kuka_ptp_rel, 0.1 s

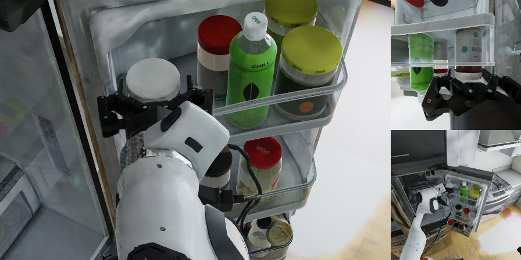R joints -48 -29 13 -99 -20 137 27, 444 -304 712, 56 -76 -34, 80 60 0, 88. Camera 128 88 1329, 30 -47 -83, -84 -54 0

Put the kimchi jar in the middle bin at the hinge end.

PTP_REL {A1 0.06, A2 -0.03, A3 -0.04, A4 -0.09, A5 -0.05, A6 0.05, A7 0.04}
GRIP(87.7)
